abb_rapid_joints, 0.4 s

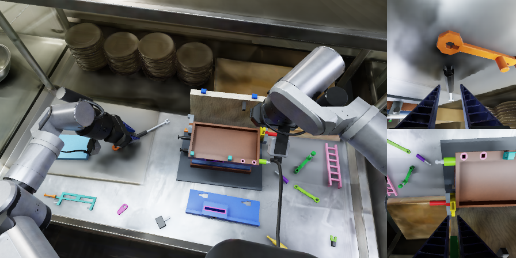R joints -118 -45 84 -69 78 -83 -41, 510 -72 218, 21 1 -98, -6 100 -1, 16. L joints -51 68 -39 -63 102 64 -39, 514 346 22, 32 -35 -88, 74 68 0, 37. Camera 95 54 851, 50 10 -86, 19 -98 0
T_ROB_R: MoveAbsJ [-118.1,-44.9,84.1,-69.2,78.2,-82.6,-40.6], vmax, fine, tool0;
T_ROB_R: g_MoveTo 15.9;
T_ROB_L: MoveAbsJ [-50.6,68.1,-38.6,-62.6,101.9,63.6,-38.8], vmax, fine, tool0;
T_ROB_L: g_MoveTo 36.6;

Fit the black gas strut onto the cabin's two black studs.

T_ROB_R: g_MoveTo 15.1;
T_ROB_L: MoveAbsJ [-50.4,66.9,-38.9,-61.5,101.6,62.8,-37.8], vmax, fine, tool0;
T_ROB_L: g_MoveTo 36.1;
